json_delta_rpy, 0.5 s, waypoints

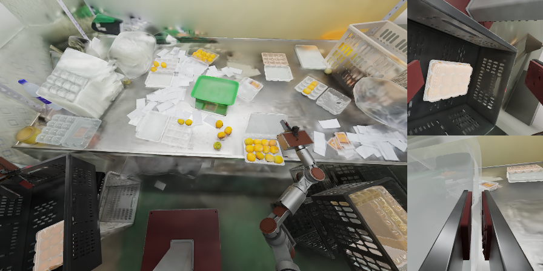R 732 -634 132, 98 19 -4, 18 -97 -13, 6. L 398 591 167, -52 -50 -70, -51 -48 72, 84. Camera 333 -175 764, 46 -1 -89, -2 -100 0

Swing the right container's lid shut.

{"right": {"position": {"x": -7.6, "y": 0.6, "z": 0.9}, "rotation": {"roll": -1.1, "pitch": 0.2, "yaw": 0.5}, "grip": 0.03}, "left": {"position": {"x": 0.1, "y": 0.1, "z": -0.2}}}
